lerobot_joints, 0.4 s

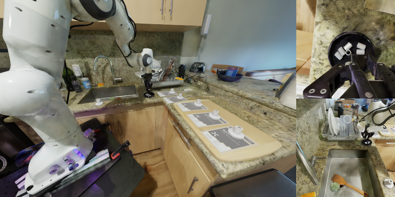R joints -10 26 18 -109 -11 133 37, 617 82 215, -2 -1 -100, 41 91 -1, 23. Camera 41 -440 534, 66 60 -46, 66 -75 -2
{"j1.pos": -9.5, "j2.pos": 26.3, "j3.pos": 18.4, "j4.pos": -109.2, "j5.pos": -11.0, "j6.pos": 132.6, "j7.pos": 37.5, "grip.pos": 27}

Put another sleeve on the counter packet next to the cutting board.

{"j1.pos": -9.1, "j2.pos": 27.1, "j3.pos": 17.7, "j4.pos": -111.1, "j5.pos": -12.0, "j6.pos": 136.6, "j7.pos": 38.7, "grip.pos": 27}
